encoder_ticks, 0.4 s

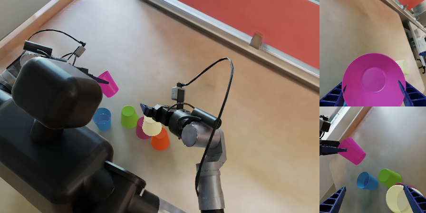R joints -24 -54 15 -118 -96 56 -89, 365 -54 256, 27 85 -44, 62 -51 -59, 90. L joints 6 42 11 -120 89 58 85, 369 184 208, 56 -70 -44, -24 -65 73, 76. Camera -126 -432 1300, 42 29 -86, 57 -82 0
1780,1435,2213,702,959,2689,1032,90,2116,2529,2174,682,3066,2711,3014,76

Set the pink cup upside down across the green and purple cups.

1808,1473,2180,731,882,2669,1040,90,2089,2471,2159,699,3135,2697,3000,70
